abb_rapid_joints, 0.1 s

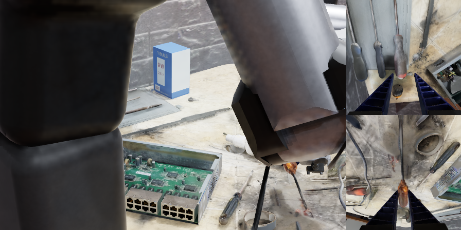R joints -26 -22 29 -99 -30 81 78, 364 -75 78, 17 20 -97, -78 63 0, 23. L joints 1 88 -40 -120 49 42 44, 208 383 84, 19 -3 -98, -4 -100 2, 47. Camera -301 -571 544, 57 70 -42, 78 -63 0
T_ROB_R: MoveAbsJ [-25.9,-21.9,29.3,-99.2,-30.1,81.3,78.3], vmax, fine, tool0;
T_ROB_R: g_MoveTo 22.7;
T_ROB_L: MoveAbsJ [1.5,88.5,-39.8,-120.1,49.4,41.9,43.8], vmax, fine, tool0;
T_ROB_L: g_MoveTo 46.8;

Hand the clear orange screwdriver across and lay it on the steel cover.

T_ROB_R: MoveAbsJ [-29.2,-25.2,30.3,-98.8,-38.5,80.3,64.8], vmax, fine, tool0;
T_ROB_R: g_MoveTo 0.0;
T_ROB_L: MoveAbsJ [2.5,91.3,-38.2,-123.3,52.0,38.0,42.8], vmax, fine, tool0;
